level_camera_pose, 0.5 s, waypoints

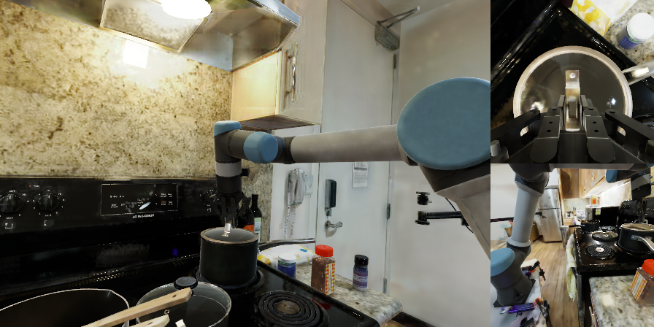R -37 171 766, 7 96 27, 97 0 -22, 16. Camera 332, 0 -1 100, 100 -5 0
R491543442507596527597500478016

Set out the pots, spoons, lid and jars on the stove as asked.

R491543442506596527598500478000
